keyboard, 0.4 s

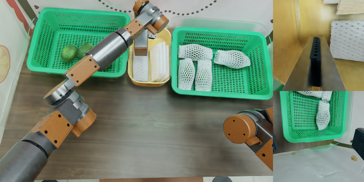R 439 553 254, -23 85 47, 4 -47 88, 88. L 35 770 485, 4 97 23, -2 24 -97, 0. Camera 823, 2 94 34, 100 -2 0

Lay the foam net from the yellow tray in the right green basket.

L> f12 w2
